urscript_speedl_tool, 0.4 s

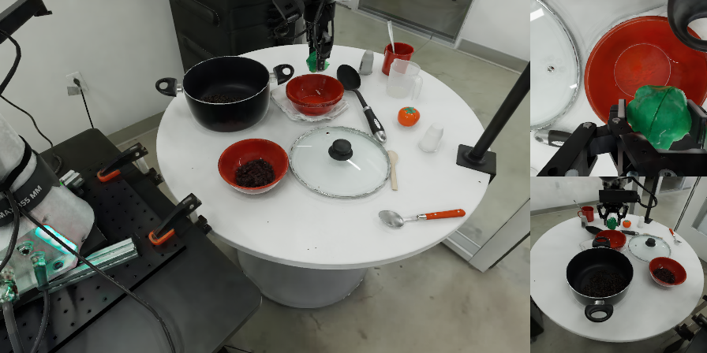R 120 424 768, 3 100 -1, -21 1 98, 53. Camera 573, -3 75 66, 100 4 0

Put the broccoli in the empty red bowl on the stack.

speedl(in_tool([0.000, -0.001, 0.001, 0.00, 0.00, 0.02]), a=5)
rq_move(219)
